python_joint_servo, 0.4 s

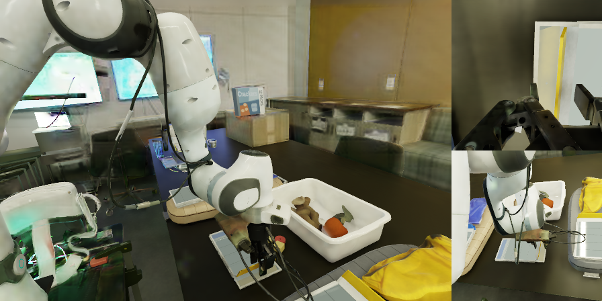R joints -9 44 7 -119 -18 163 12, 552 4 31, 0 -1 -100, -2 100 -1, 45. Camera 299 -452 546, 34 89 -29, 92 -38 -7
arm.servo_j([-0.158, 0.775, 0.127, -2.084, -0.323, 2.849, 0.213])
arm.gripper.move(0.045)

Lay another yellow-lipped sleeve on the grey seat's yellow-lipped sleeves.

arm.servo_j([-0.160, 0.775, 0.127, -2.084, -0.323, 2.849, 0.212])
arm.gripper.move(0.006)
